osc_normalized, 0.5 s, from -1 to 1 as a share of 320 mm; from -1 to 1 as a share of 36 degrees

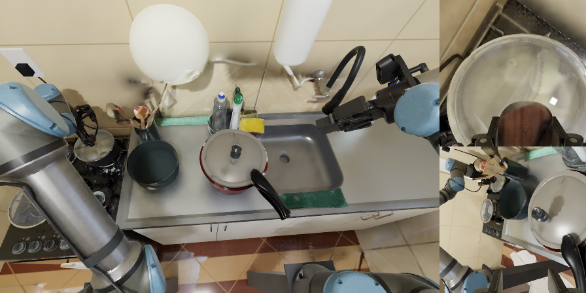R 361 -282 471, 10 75 -66, 17 -66 -73, 47. L 650 550 29, 0 0 -100, -82 -57 0, 51. Camera 88 4 862, 51 -7 -86, -8 -100 3

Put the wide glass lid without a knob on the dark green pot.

[0.000, 0.000, 0.000, 0.000, 0.000, 0.000, -0.09, -0.001, 0.002, 0.020, 0.000, -0.002, -0.007, -0.79]
